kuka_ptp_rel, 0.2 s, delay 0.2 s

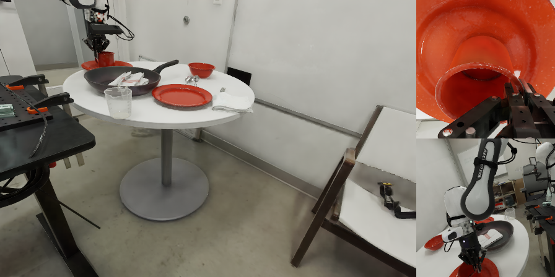R joints 39 43 -5 -105 30 152 -78, 536 383 78, -1 21 -98, -100 4 1, 6. Camera 15 -763 336, 69 50 -52, 64 -76 11

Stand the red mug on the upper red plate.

PTP_REL {A1 0.29, A2 -0.03, A3 -0.27, A4 -0.10, A5 0.45, A6 0.12, A7 -0.16}
GRIP(0.0)
